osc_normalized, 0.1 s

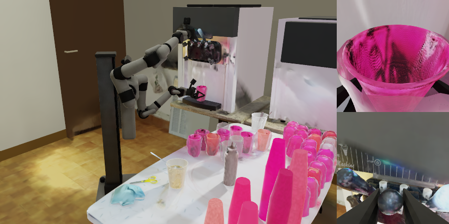R 497 174 638, 51 85 8, 86 -52 3, 29. L 610 277 151, 98 10 -18, 10 -100 0, 81. Base. Camera 69 -1942 824, 11 93 -34, 99 -12 0

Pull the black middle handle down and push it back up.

[0.008, 0.011, 0.014, -0.019, 0.027, 0.004, 0.50, 0.000, 0.000, 0.000, 0.000, 0.000, 0.000, -0.83, 0.000, 0.000, 0.000]
